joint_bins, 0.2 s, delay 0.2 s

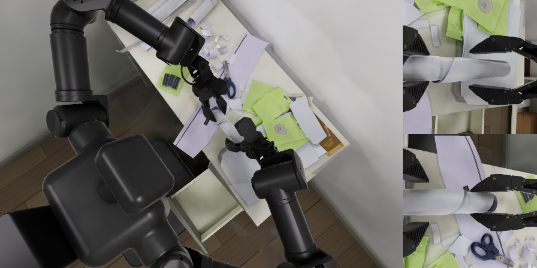R joints 96 -125 -100 -126 -56 57 40, 385 -48 118, -2 50 -87, 100 3 0, 63. L joints 49 132 40 -120 77 20 -28, 382 58 119, 2 -57 -82, -100 -3 0, 38. Camera 175 -107 997, 12 16 -98, 80 -60 0

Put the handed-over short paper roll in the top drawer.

128 128 128 128 128 127 128 51 128 128 128 128 128 128 128 43
